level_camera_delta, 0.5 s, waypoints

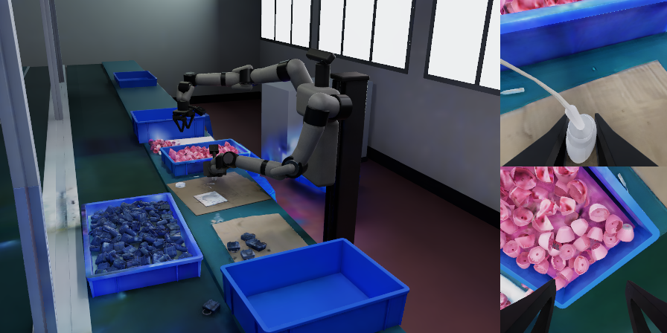R -312 599 2179, 0 100 0, -36 0 -93, 60. L -166 776 2051, -10 54 83, 99 0 12, 22. Camera 817, 0 34 94, 100 0 0

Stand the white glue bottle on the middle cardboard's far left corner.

R500500500500500500501 L493469412499496501487
